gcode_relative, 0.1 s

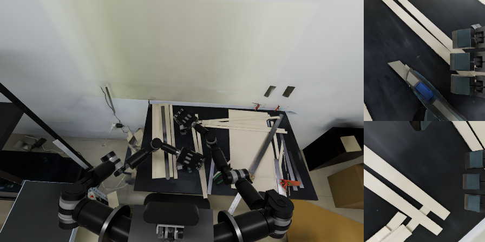R 653 -18 80, -1 -23 -97, -99 -13 4, 74, tips -111 -53 139, -128 -135 134, -105 -158 138, -81 -177 131. L 401 -69 39, 49 14 -86, 29 -96 1, 46, tips -109 65 132, -110 115 132, -87 135 133, -64 155 125. Camera -87 -24 1340, 54 1 -84, 5 -100 2

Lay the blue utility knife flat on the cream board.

T1 G91 G1 X0.0 Y0.0 Z0.0 A0.0 B0.0 C0.0 S73.0
T2 G91 G1 X-0.1 Y0.5 Z-4.9 A0.0 B0.0 C0.0 S44.9
